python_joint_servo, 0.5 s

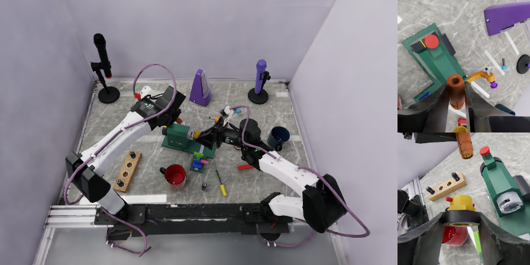R joints 31 71 37 23 -36 23, 255 -26 236, 39 91 -13, 80 -40 -45, 46. L joints -42 92 95 -63 -31 -85, 332 96 268, 67 11 -73, 62 -63 47, 22. Camera -165 17 978, 51 -4 -86, -2 -100 3
right.servo_j([0.546, 1.235, 0.654, 0.409, -0.624, 0.394])
right.gripper.move(0.046)
left.servo_j([-0.727, 1.609, 1.657, -1.099, -0.547, -1.484])
left.gripper.move(0.022)

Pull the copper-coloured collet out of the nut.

right.servo_j([0.678, 1.153, 0.735, -0.079, -0.320, 0.675])
right.gripper.move(0.000)
left.servo_j([-0.931, 1.454, 1.269, -0.671, -0.774, -1.130])
left.gripper.move(0.000)
